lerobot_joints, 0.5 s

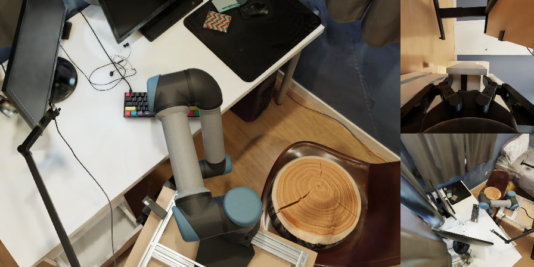R joints -142 -8 125 -127 -34 99, 346 110 -198, 31 95 -10, 3 10 99, 78. Camera -20 354 1603, 16 -35 -92, -91 -41 0
{"j1.pos": -141.7, "j2.pos": -8.3, "j3.pos": 124.6, "j4.pos": -127.0, "j5.pos": -34.2, "j6.pos": 98.8, "grip.pos": 92}

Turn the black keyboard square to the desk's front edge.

{"j1.pos": -156.2, "j2.pos": -12.3, "j3.pos": 126.5, "j4.pos": -124.8, "j5.pos": -44.5, "j6.pos": 94.1, "grip.pos": 92}
